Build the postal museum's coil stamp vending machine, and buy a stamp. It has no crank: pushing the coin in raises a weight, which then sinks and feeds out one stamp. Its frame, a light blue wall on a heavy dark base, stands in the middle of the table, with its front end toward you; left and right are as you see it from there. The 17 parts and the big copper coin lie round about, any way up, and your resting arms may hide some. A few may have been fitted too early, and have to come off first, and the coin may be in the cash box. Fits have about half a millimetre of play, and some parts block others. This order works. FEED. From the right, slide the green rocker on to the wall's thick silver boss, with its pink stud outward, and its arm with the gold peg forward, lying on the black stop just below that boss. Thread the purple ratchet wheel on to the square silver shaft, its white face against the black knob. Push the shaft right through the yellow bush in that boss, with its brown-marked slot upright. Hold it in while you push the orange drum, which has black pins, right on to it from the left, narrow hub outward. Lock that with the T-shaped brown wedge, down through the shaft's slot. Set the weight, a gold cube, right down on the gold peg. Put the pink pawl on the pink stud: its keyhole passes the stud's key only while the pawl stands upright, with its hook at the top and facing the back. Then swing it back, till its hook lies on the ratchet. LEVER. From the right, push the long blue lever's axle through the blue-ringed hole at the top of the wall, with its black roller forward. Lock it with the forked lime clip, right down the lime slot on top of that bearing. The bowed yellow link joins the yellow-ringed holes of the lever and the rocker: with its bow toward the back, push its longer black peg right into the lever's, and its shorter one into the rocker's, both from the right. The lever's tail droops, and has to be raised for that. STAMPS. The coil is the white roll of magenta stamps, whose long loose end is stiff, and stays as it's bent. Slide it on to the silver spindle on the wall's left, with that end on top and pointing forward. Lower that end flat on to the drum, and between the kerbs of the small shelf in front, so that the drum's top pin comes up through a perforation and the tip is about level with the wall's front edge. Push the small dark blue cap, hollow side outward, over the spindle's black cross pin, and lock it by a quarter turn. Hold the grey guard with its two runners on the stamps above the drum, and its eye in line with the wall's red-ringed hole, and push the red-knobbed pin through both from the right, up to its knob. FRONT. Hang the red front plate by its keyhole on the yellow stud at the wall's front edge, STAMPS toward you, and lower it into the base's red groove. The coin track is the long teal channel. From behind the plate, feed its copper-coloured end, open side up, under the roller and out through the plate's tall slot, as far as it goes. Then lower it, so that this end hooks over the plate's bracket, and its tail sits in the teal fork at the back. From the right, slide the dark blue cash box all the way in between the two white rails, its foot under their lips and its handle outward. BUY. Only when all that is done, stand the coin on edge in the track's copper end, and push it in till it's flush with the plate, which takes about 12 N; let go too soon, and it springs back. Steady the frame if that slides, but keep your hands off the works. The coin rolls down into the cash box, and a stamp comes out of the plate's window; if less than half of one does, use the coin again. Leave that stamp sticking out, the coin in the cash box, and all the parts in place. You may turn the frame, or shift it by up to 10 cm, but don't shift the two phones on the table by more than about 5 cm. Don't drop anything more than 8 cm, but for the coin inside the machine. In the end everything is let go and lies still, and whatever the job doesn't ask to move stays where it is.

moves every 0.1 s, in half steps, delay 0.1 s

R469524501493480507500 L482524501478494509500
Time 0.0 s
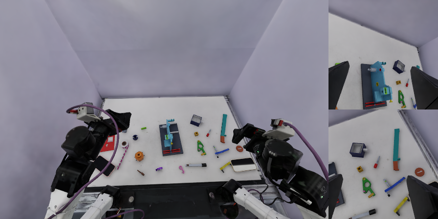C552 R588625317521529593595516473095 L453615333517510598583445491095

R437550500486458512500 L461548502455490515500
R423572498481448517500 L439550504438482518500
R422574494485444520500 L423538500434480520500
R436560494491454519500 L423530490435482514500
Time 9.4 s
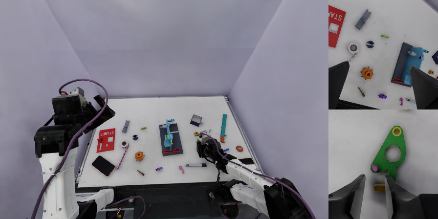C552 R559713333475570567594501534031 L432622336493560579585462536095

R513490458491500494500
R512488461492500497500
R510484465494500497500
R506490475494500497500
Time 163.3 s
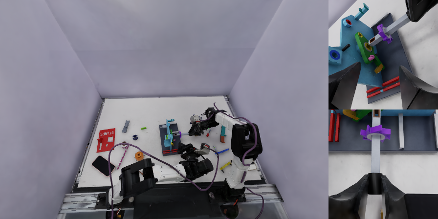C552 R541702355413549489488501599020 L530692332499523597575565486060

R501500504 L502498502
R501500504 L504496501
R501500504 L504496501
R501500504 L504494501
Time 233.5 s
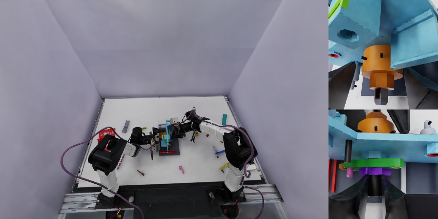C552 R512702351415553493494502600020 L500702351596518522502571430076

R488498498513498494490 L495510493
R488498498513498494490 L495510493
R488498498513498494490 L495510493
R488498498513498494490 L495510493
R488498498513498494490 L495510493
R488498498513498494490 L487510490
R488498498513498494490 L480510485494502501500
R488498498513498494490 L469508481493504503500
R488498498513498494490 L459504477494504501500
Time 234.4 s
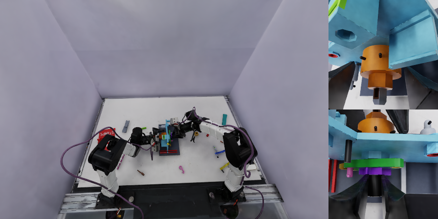C552 R512702351415553493494502600020 L500702350596519521502571429077

R488498498513498494490 L442494485498500502500
R488498498513498494490 L435490488500498502500
R488498498513498494490 L451494488
R488498498513498494490 L472500487
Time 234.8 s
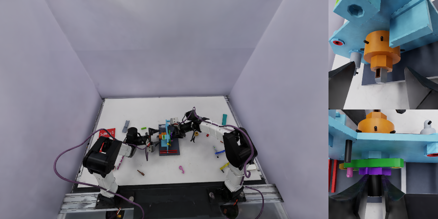C552 R512702351415553493494502600020 L492700350596518522503571430077

R488498498513498494490 L488510486
R488498498513498494490 L492514487493500503500
R488498498513498494490 L492512489493500503500
R488498498513498494490 L491508491
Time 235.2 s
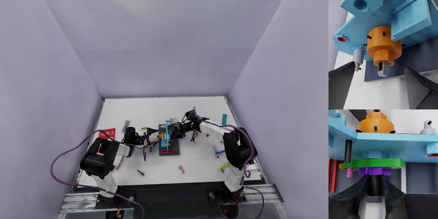C552 R512702351415553493494502600020 L491700349596519521502571430077

R488498498513498494490 L492502497
R488498498513498494490 L494500499
R488498498513498494490
R488498498513498494490
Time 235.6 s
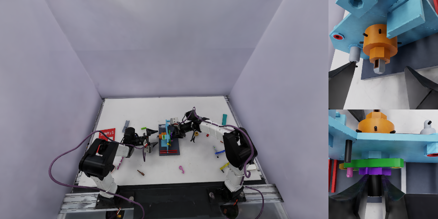C552 R512702351415553493494502600020 L490701348596520521501570429077

R488498498513498494490
R488498498513498494490
R494500501507500497490
R499500504500502500490
R499500504500502500514
R497500504500500500505
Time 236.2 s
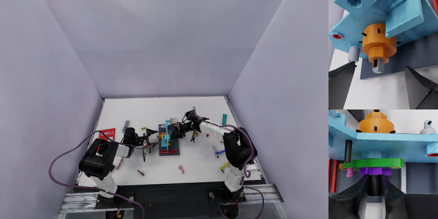C552 R512702351415553493494502600020 L490701348596520521501570429077

R499500504
R498502512506502499495
R498502510506502499500
R499502508
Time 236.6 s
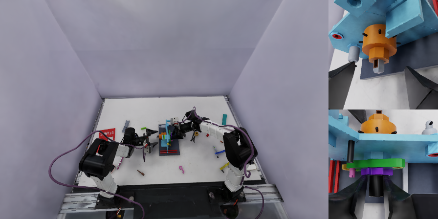C552 R512701350415551492494505600025 L490701348596520521501570429077

R499502508
R499502508507500497500
R499502508507500497500
R505496505505500497500
R510488502503500496500
R518476503
R524462502
R532450505
R537444508507502495500
R539466512508506489500
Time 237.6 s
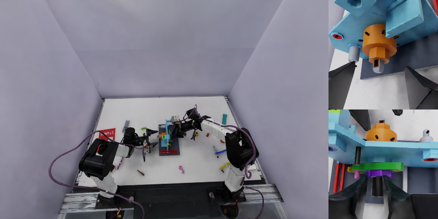C552 R511694349412546488490505599024 L490701348596520521501570429077

R549508520505512479500
R551542520503516470500
R553554525503518468500
R552556531503520466500
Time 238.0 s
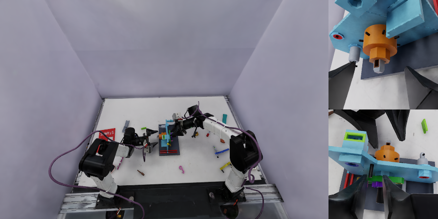C552 R509685347409539484484502599024 L490701348596520521501570429077

R552556531503520466500
R550556532505520466500
R545552534505520468500
R536548530507518471500
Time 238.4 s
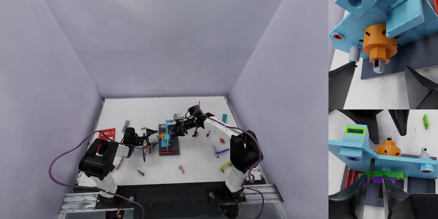C552 R512687348410541485486504599024 L490701348596520521501570429077

R526542524506514473500
R521538522506512477500
R517532519505510481500
R512526516505508485500
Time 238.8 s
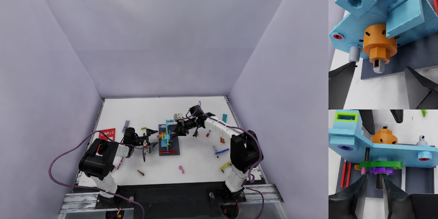C552 R514689349412547489489504599024 L490701348596520521501570429077

R508520511504506488500
R505516509503504492500
R501510504
R500504502
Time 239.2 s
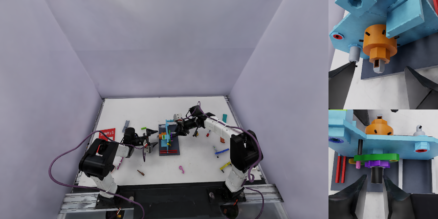C552 R516692351415552493493502600024 L490701348596520521501570429077

hold
R496500497
R496500497
R496500497
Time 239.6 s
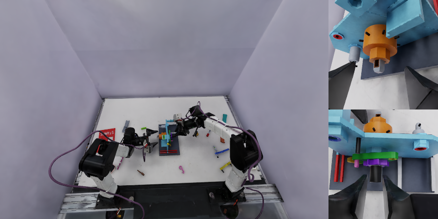C552 R516692351415553493493502600024 L490701348596520521501570429077

hold
hold
hold
hold
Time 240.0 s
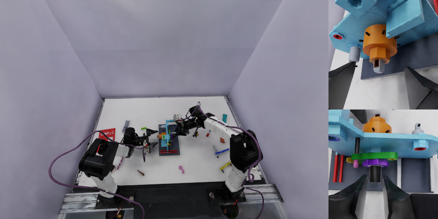C552 R516693352415552493493501600024 L490701348596520521501570429077

R496500497504500503512
R493502495510500504512
R492504497515500505510
R491494503523502508500
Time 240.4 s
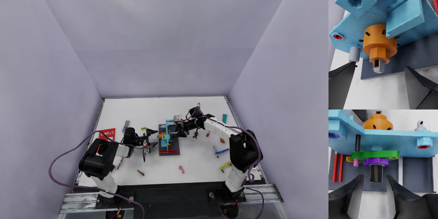C552 R516695351415552493493501600035 L490701348596520521501570429077

R488482510529502509500
R486474512533502509500
R483474520531502507500
R483482520527504506500
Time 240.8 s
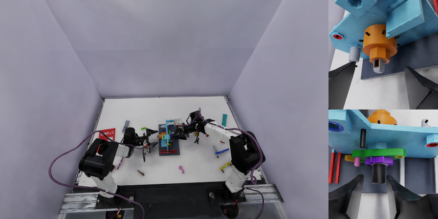C552 R516698349414550497493493600036 L490701348596520521501570429077

R481490517521504505500
R484496514516504503500
R486494512512504502500
R488494510508504501500
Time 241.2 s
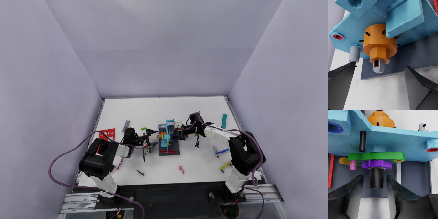C552 R514699350413549501493486599036 L490701348596520521501570429077

R491502505
R492508501
R492512499500502498500
R492508501
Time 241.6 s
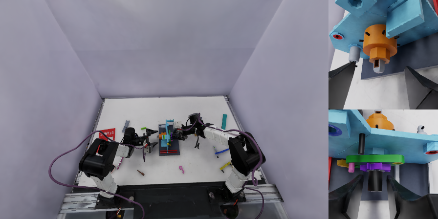C552 R513700350412548502493484598036 L490701348596520521501570429077

R493506503
R495504503
R495504503
R495504503
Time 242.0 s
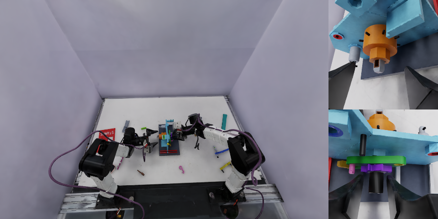C552 R513701350412548502493484598036 L490701348596520521501570429077

R495504503
R497502504
hold
R499498504
R499498504
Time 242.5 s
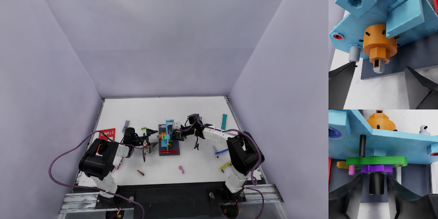C552 R513701350413549502494484599036 L490701348596520521501570429077

R499496504
R498496502
R498496502
R498496502
R498496502
R498496502
R498496502
R500496502
R500496502
R500496502
R500496502
R500496502
R500496502
R500498502500500500473
R500498500500500500473
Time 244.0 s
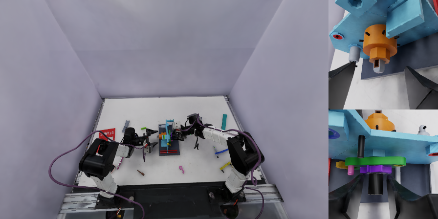C552 R512701350413549503494484599033 L490701348596520521501570429077

R500500500500500500481
R500500498500500500490
R500500500500500500490
R500500498500500500490
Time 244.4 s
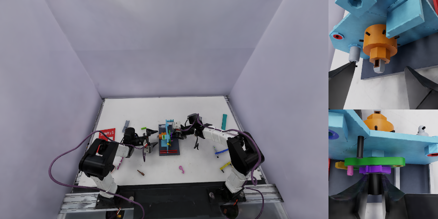C552 R512701351413549503494484599020 L490701348596520521501570429077

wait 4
R502500500496500499490
R504500503490502498490
R504500503486502500490
R502500502482502499490
R502500502480500501490
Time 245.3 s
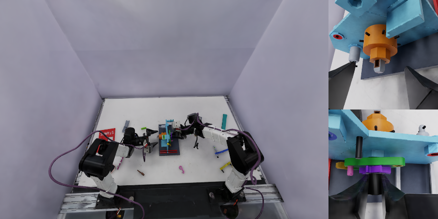C552 R512701351413549502495487599020 L490701348596520521501570429077

R500500500480498501490
R500500500480498501490
R498500500482498501490
R498500500482500501490
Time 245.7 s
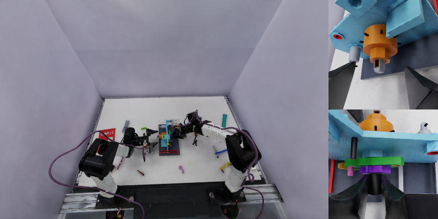C552 R512701351414550498495495600020 L490701348596520521501570429077

R498500500482500501490
R500500502486500502490
R500500502489500502490
R500500502493500503490
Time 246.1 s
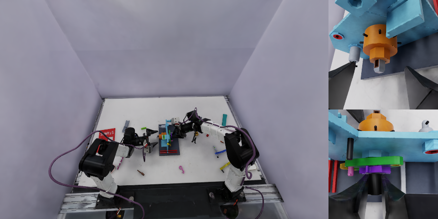C552 R512701351414550495495502600020 L490701348596520521501570429077

hold
hold
hold
hold
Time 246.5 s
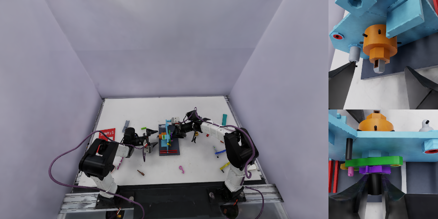C552 R512701351414550494495504600020 L490701348596520521501570429077

hold
hold
hold
L470506499479486503492
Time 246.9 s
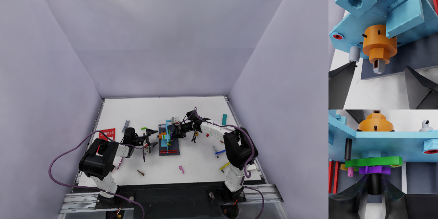C552 R512701351413550493495505600020 L490701348596520521501570429077

L438514496459472506492
L410504496440450507485
L398490494428434507490
L398486482420424503484
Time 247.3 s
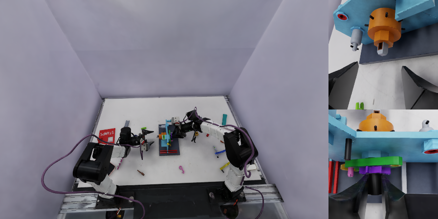C552 R512701351413549493495505600020 L481699349592524530510561421064

L395492473415418501490
L394508455412412496485
L392516442410408494490
L402522428413406488484
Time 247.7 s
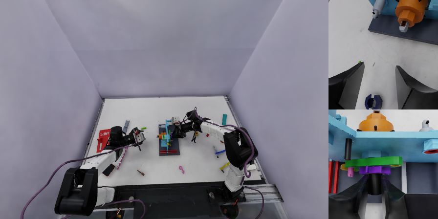C552 R512701351413549493495505600020 L467691348577536552540538416047

L408524416413404484490
L427532409412406478494
L443538402411406476500
L463542401411408472500
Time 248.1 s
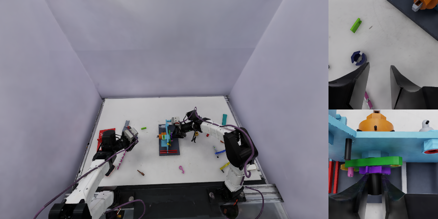C552 R512701351413549493495505600020 L455690338556551565573507432034

L477538401413408472500
L493526404417410473500
L505518408419410473500
L512510413423408477500
